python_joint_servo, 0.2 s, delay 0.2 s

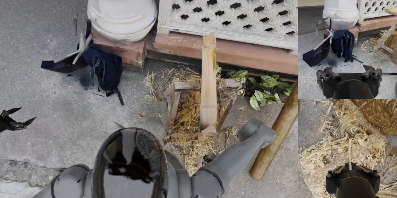R joints -165 -41 31 93 70 19 25, 185 -423 27, 25 12 -96, 80 -58 14, 6. L joints 125 -39 -111 -92 -38 23 76, 297 581 512, 70 -39 -60, -48 -88 1, 97. Camera 28 -25 1428, 38 1 -92, 5 -100 1
right.servo_j([-2.872, -0.708, 0.548, 1.628, 1.223, 0.324, 0.442])
right.gripper.move(0.006)
left.servo_j([2.188, -0.687, -1.933, -1.610, -0.669, 0.402, 1.328])
left.gripper.move(0.097)

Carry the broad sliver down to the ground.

right.servo_j([-2.881, -0.714, 0.558, 1.608, 1.231, 0.327, 0.428])
right.gripper.move(0.030)
